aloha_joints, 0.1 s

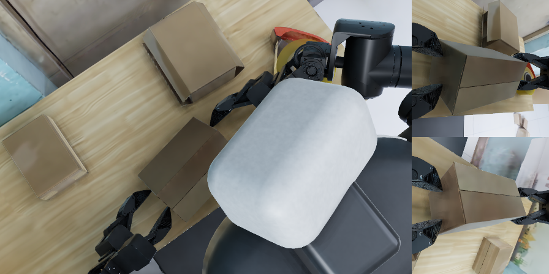R joints 13 -55 27 -130 7 7 47, 236 -41 105, 6 78 -63, 94 16 29, 45. L joints 55 35 13 -135 -12 -3 -50, 202 150 104, 30 -72 -63, -95 -17 -25, 44. Camera 107 97 1159, 13 -10 -99, -60 -80 0
[0.963, 0.618, 0.229, -2.356, -0.212, -0.044, -0.867, 0.48, 0.222, -0.954, 0.478, -2.272, 0.120, 0.123, 0.823, 0.48]

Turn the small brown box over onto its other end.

[1.042, 0.564, 0.246, -2.254, -0.384, -0.403, -0.627, 0.47, 0.376, -1.015, 0.444, -2.247, 0.312, -0.144, 0.543, 0.47]
